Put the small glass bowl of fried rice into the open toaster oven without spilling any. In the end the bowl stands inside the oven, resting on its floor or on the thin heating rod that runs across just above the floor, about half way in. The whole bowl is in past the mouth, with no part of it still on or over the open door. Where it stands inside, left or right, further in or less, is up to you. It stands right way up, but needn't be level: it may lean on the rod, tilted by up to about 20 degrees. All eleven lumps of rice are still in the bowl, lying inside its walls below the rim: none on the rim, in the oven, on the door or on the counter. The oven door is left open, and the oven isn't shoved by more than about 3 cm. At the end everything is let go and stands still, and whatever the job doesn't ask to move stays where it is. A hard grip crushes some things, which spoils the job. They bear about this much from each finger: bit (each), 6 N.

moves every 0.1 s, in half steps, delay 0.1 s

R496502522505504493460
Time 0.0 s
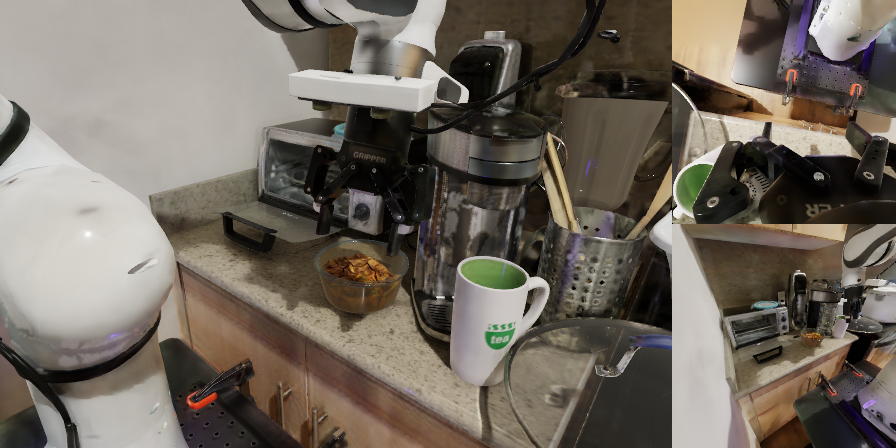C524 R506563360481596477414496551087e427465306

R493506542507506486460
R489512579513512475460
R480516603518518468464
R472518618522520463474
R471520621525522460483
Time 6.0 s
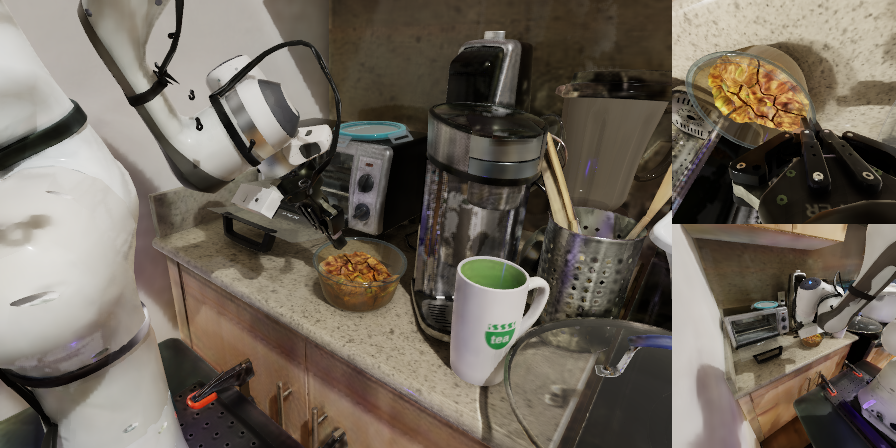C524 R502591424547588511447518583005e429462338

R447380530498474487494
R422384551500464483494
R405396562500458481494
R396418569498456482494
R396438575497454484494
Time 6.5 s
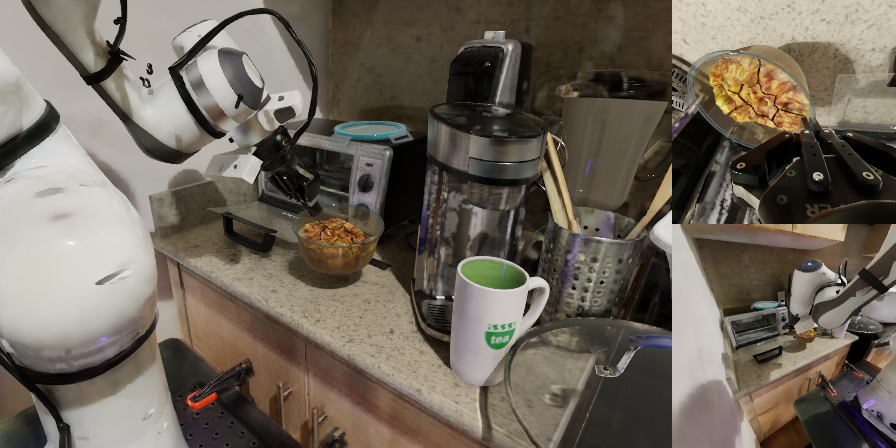C524 R489577433547586521434518573005e423463328

R398454582497454486494
R401464592497452486494
R403474605498450487494
R405482617498446487494
R418488626500446487494
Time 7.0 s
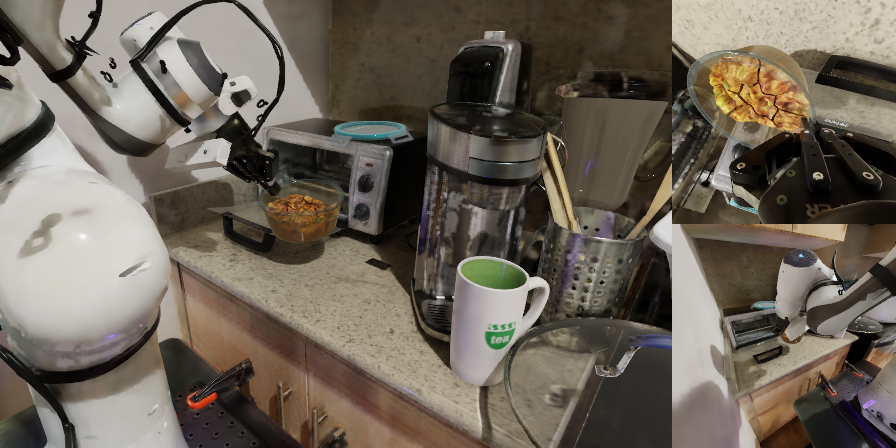C524 R467573450545582536416525548005e422463328

R432492631502448490494
R455492624503456492494
R471490617502460494494
R486486599504470495494e593494572
R495482585503476497494e592498557
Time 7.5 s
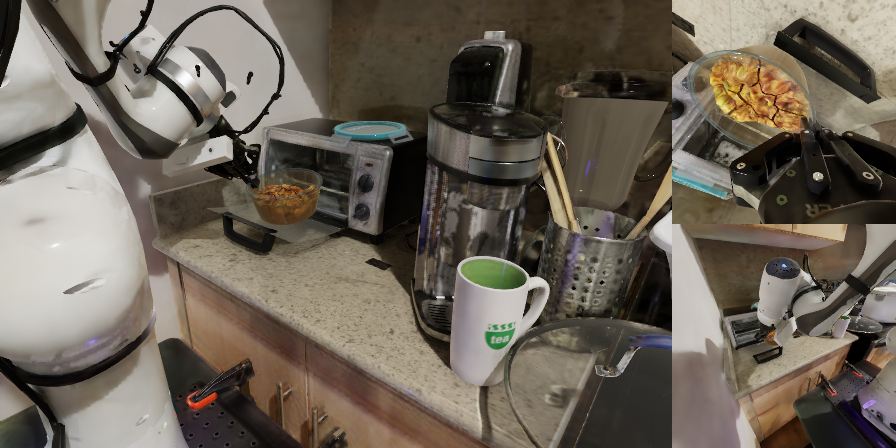C524 R458575466538580546408530524005e429462340

R497480563505486498494
R499478544505492498494
R499474532504498495494
R502472524505500493494
R503468522505500491494
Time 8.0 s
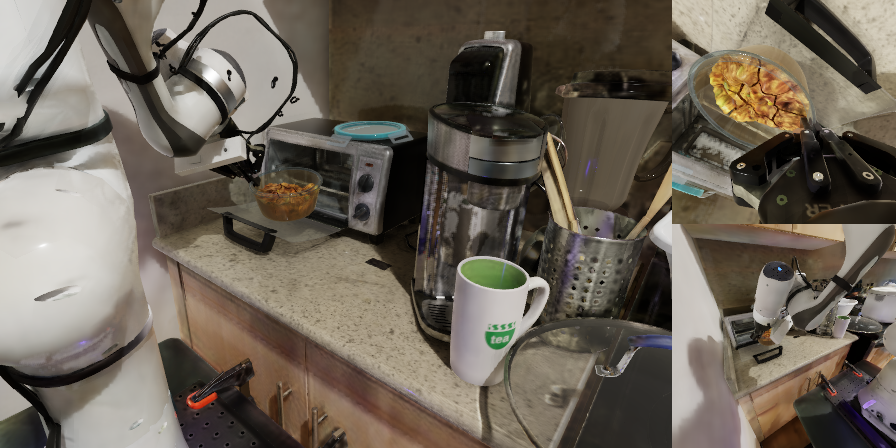C524 R457577472532581549405528517005e441462347

R505468521503500491494
R507472517503502492494
R507480509503502492494
R506488502
R505496498
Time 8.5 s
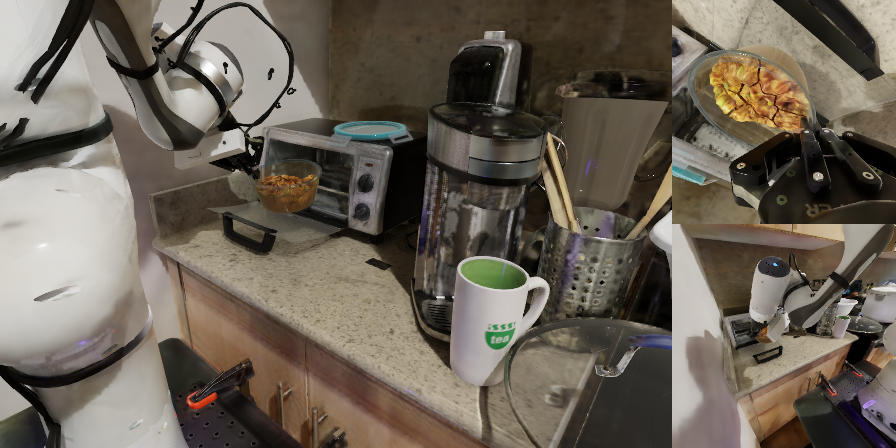C524 R457573475534579551406530517005e441462347

R504498495
R504500495
R502500494
R502502494
R500504494
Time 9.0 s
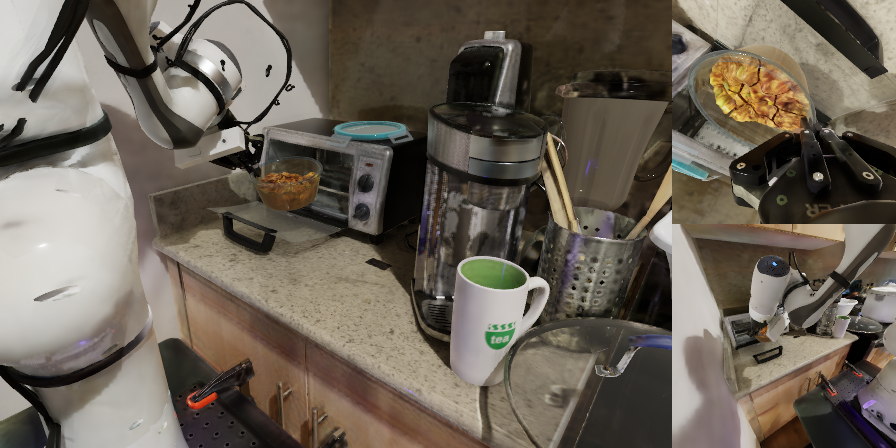C524 R457572475536578551407531517005e440462346

R499506496
R499506496
R499504497
hold
hold
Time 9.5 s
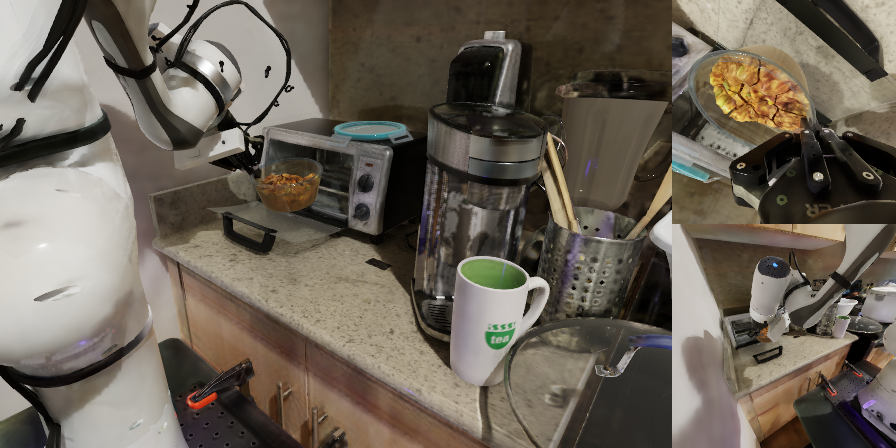C524 R457573475536578551407531518005e440462346

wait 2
R509500516
R521502531503500499494
R539506557506500496494
R553510583508500496494
R560516605508500501494
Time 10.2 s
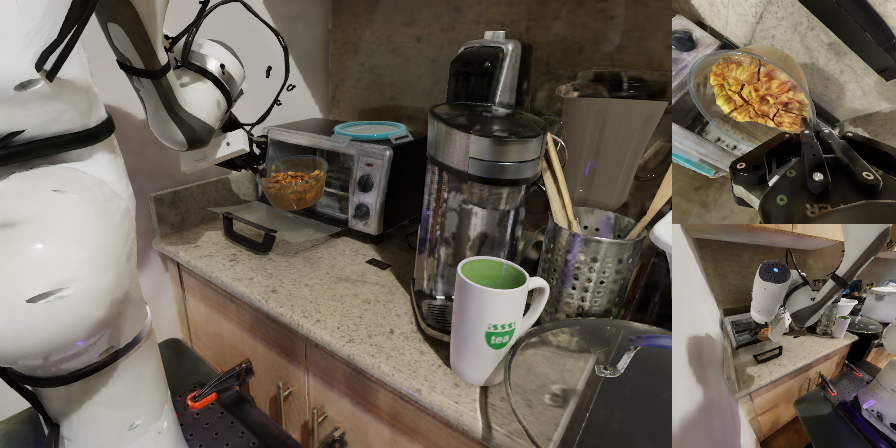C524 R463572478542574553409538519005e446463349

R562522616508500503494
R557534608504500506494
R546542597502500505494
R529550579500500506494
R517550564
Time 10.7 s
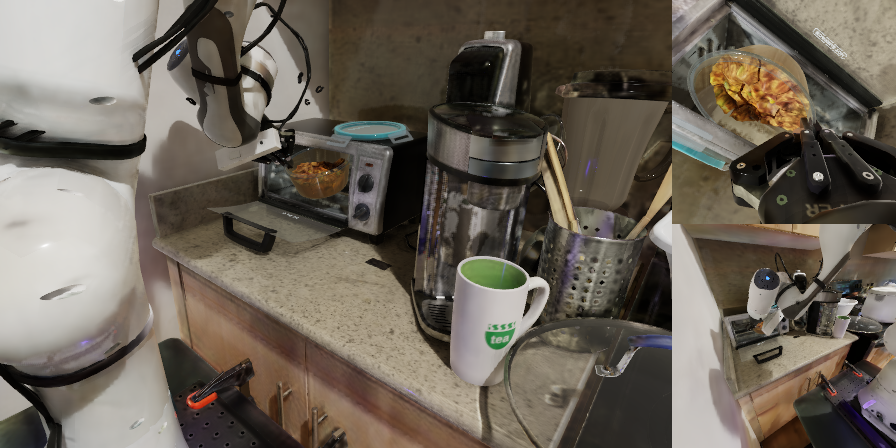C524 R475572492543570557410538521005e466468358

R505550546
R499550533
R494544523
R490538516
R490532511
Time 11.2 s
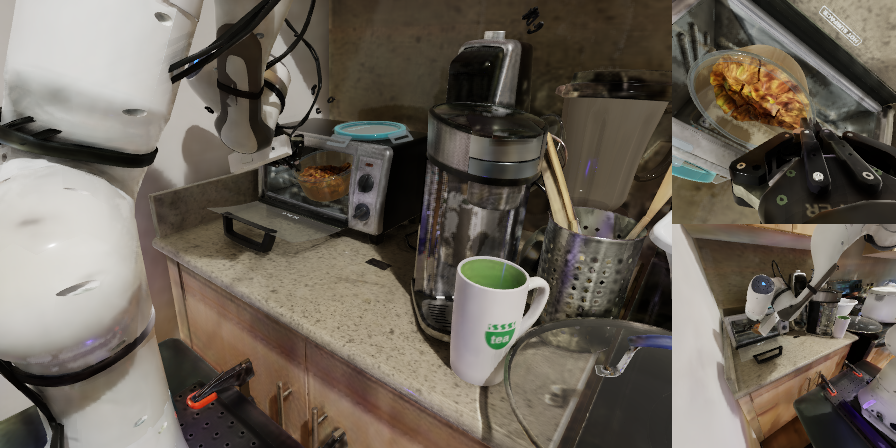C524 R478576498542570557409536522005e474473363

R491528507
R492528505
R492526505
R494520504
R497512503
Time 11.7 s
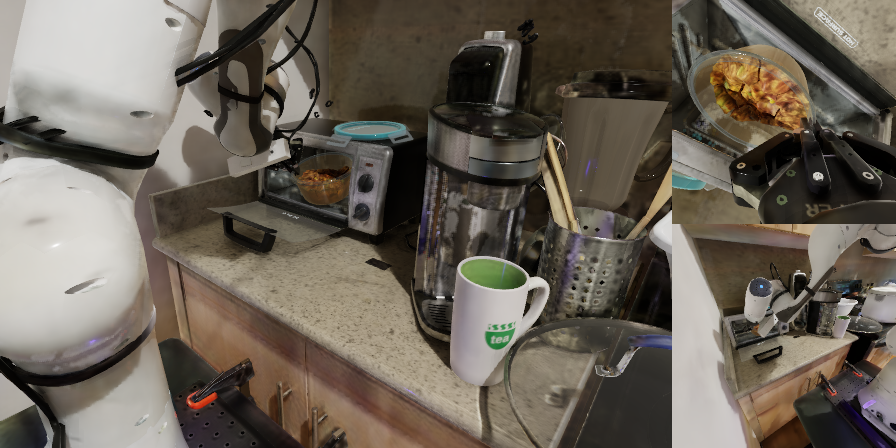C524 R477579499542571556409537521006e475475365

R501504503
hold
hold
R499500496
R499500496
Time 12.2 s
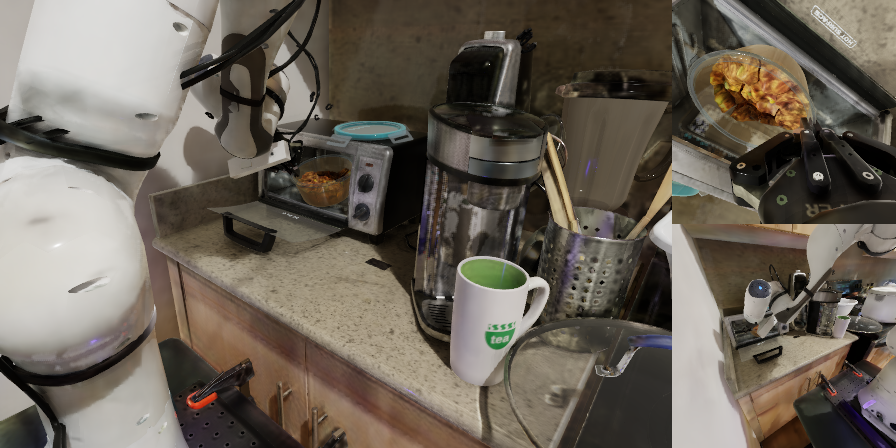C524 R477580500542571556409536521006e476476366

R499500496
R499500496
R499500496
R499500496
R499500496
R499500496500500500534
R498500495500500500534
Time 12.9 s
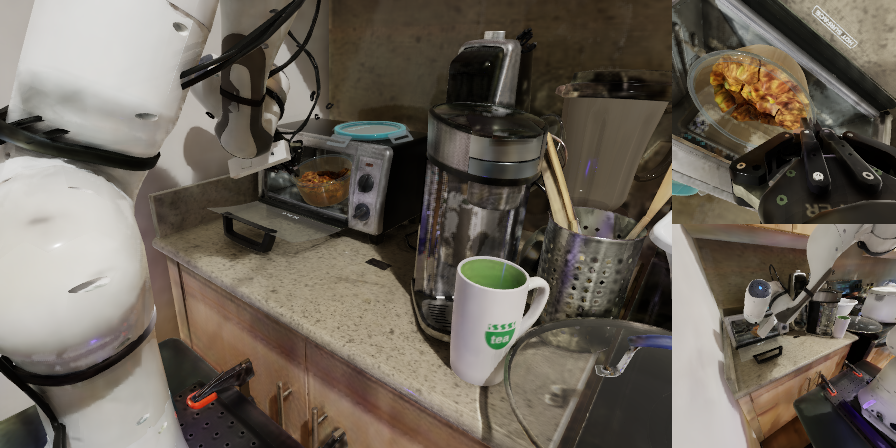C524 R477580500542571556409537521006e476476366

R498500495500500500533
R495506492499500502524
R485496476500504506515
R476484460501506509506
R472478430511518517500
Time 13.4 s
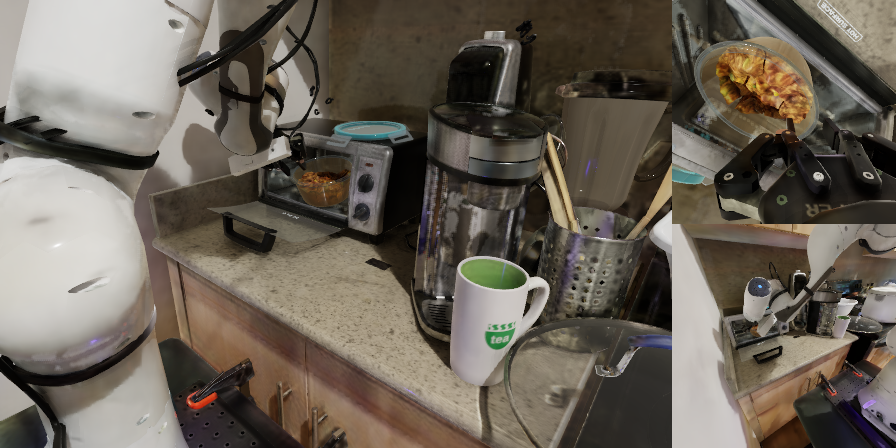C524 R477577500543570557410538521040e474474365

R471478404519528524500
R484504386524536528500
R496528375525540530500
R513554388527542531500
R525572403529542532500
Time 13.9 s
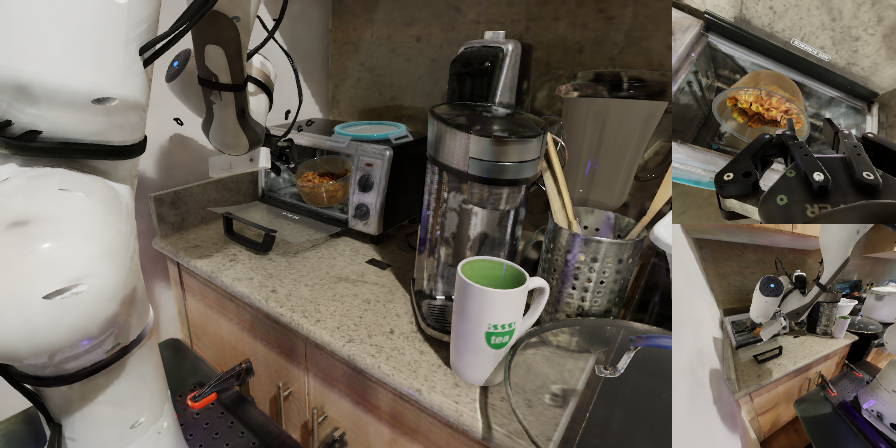C524 R473576487543568559411523539040e465468357

R541570445527538531500
R554564481523534532500
R559540519516524525500
R552524544510514519500
R542512560505506515500
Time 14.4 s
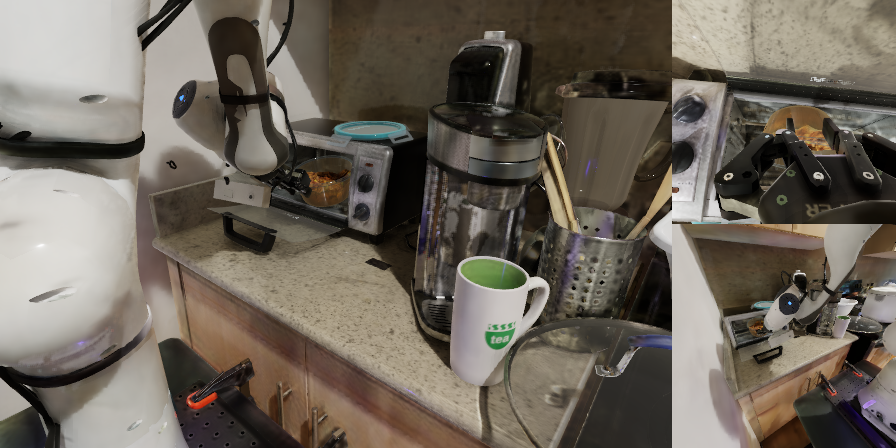C524 R483584479547565559419506558040e466467356

R536506566504504512500
R536502564503502510500
R539498563502502507500
R537500558500502506500
R530504551500502506500
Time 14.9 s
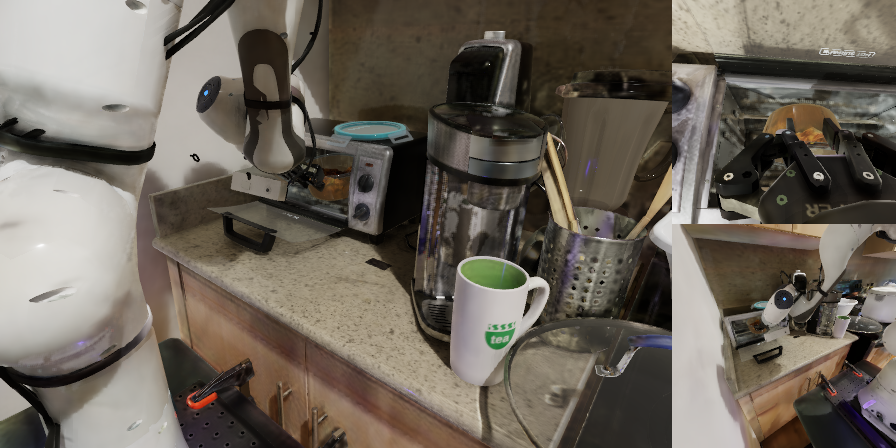C524 R490582488547565560420502560040e474471359

R523510542499502508500
R519514537497502508500
R509520527497502509500
R502522518497502509500
R495524513497502509500e513516517
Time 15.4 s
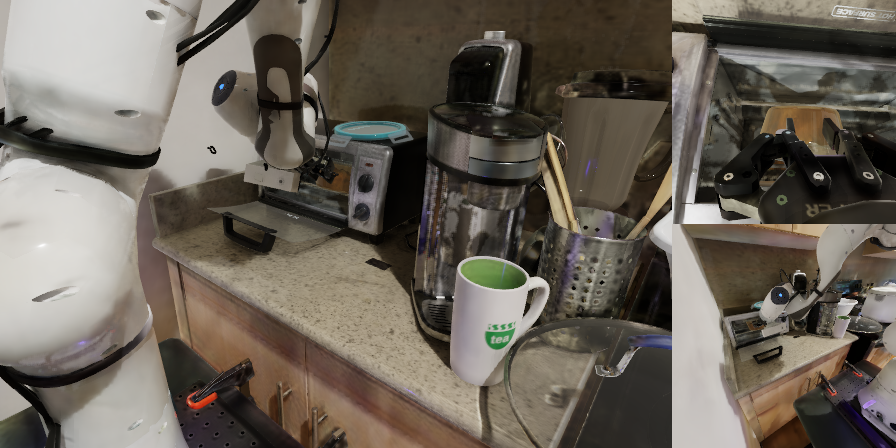C524 R494580492547564561420502560040e477473360

R495524509497502508500
R493522508497502508500
R494520506497502508500
R495518507497500508500
R498514506498500506500
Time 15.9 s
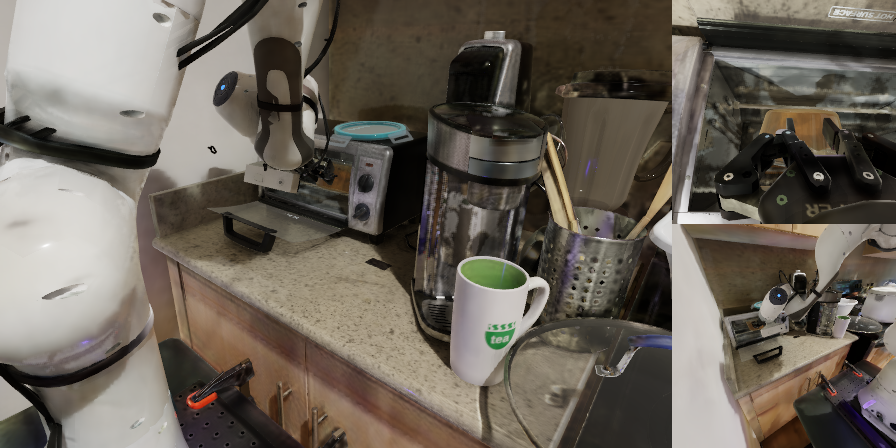C524 R494582493547565560420501561040e478474362

R499510504
R499504504
R499500504
R499496504
R499494504
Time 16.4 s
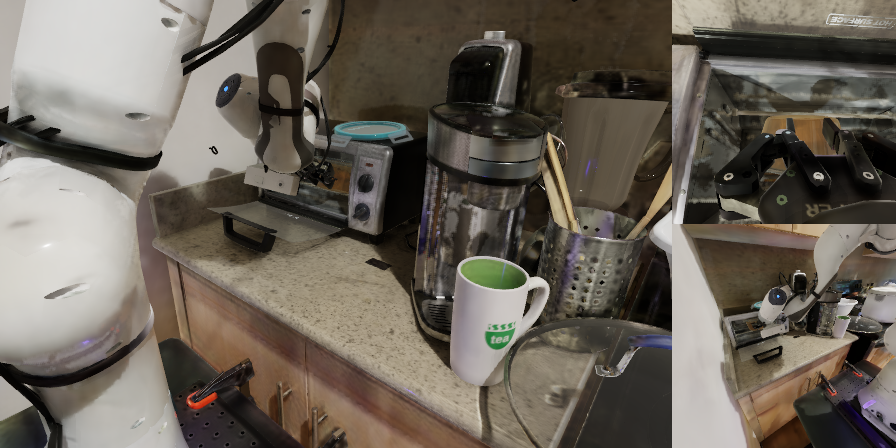C524 R494584493545567559421500561040e479475362

R499494502
R499494502
R501494503
R502496501
R502496501
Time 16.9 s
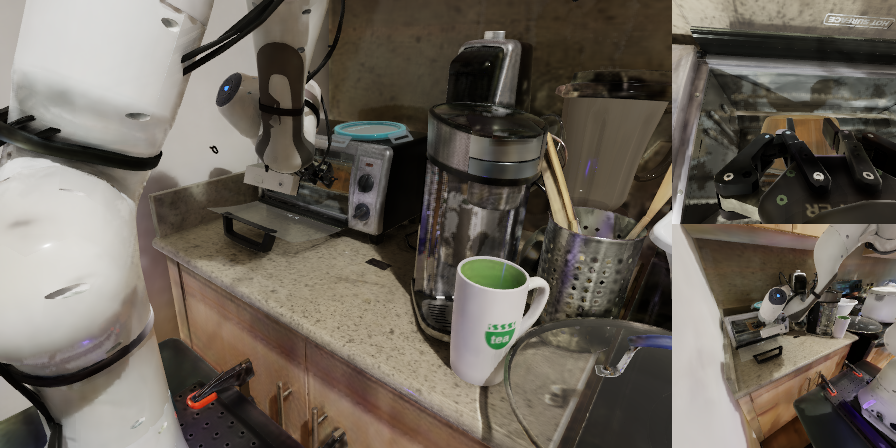C524 R493584494545567559420500560040e478475362

R502496501
R494490487
R485484476
R470470453
R457458429
R459460419
R456452397499504496500
R452448379498506495500
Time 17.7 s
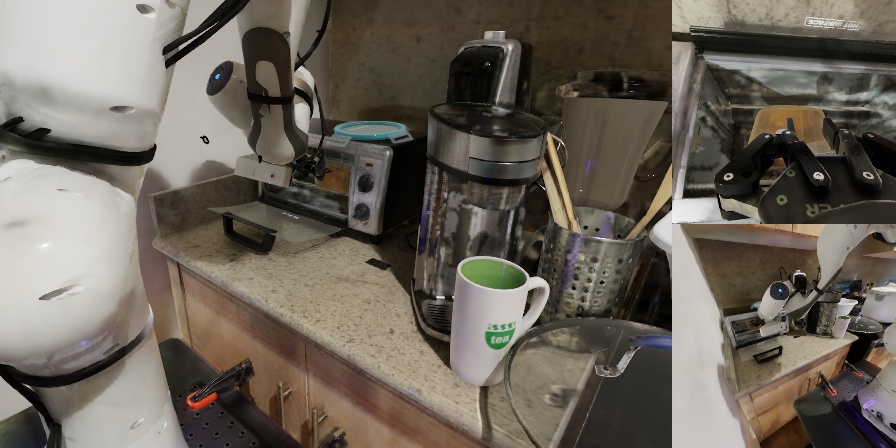C524 R487578492542567561418498558040e472471359

R456446376498508495500
R464446374496510492500
R485466395497512490500
R503488416496510488500
R513508435495510490500
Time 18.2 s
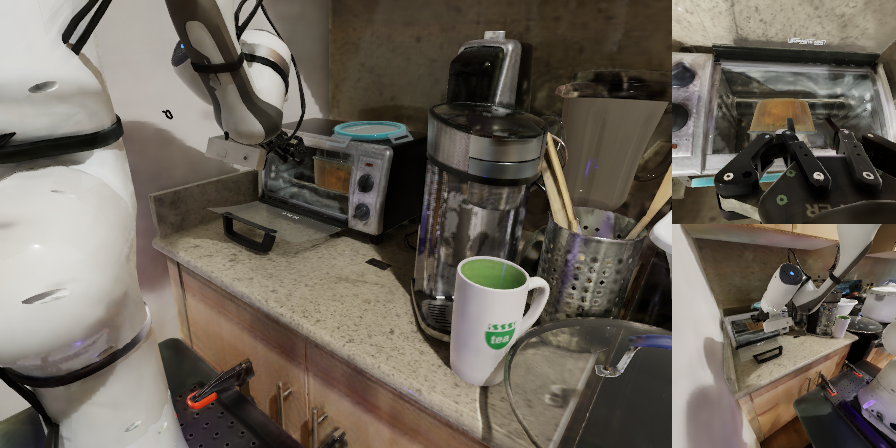C524 R478566480540567563418496557040e450462348

R516522449495510496500
R516528457494508500500
R514530460496508501500
R510524467496506501500
R501512479
